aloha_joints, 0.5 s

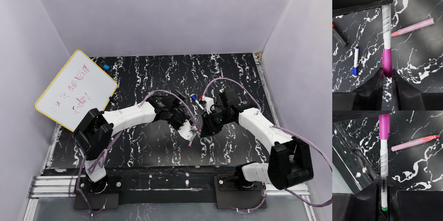R joints 16 73 46 -44 -41 -14, 193 -143 116, 6 68 -73, 63 -59 -50, 9. L joints -51 103 74 -30 26 85, 245 -72 117, -4 -65 -76, -61 62 -50, 12. Camera -192 24 970, 51 -1 -86, -1 -100 0
[-0.891, 1.805, 1.299, -0.516, 0.452, 1.476, 0.12, 0.285, 1.281, 0.801, -0.761, -0.708, -0.240, 0.09]

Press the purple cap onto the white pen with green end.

[-0.918, 1.808, 1.294, -0.488, 0.450, 1.452, 0.00, 0.278, 1.287, 0.812, -0.733, -0.715, -0.256, 0.00]
